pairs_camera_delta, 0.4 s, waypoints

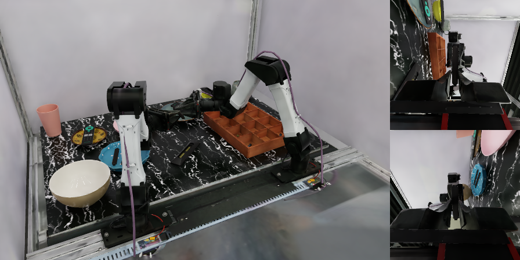R -63 -81 1218, -100 5 -6, 1 87 50, 16. L -76 -62 1187, 49 -44 75, -1 -87 -50, 16. Camera 705, 0 -86 -51

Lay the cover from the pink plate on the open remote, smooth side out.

R: rotation rx=+0.1 ry=+0.0 rz=+0.2 grip=-15 | L: position x=+0 y=+0 z=+0 rotation rx=+0.1 ry=-0.2 rz=+0.0 grip=+21
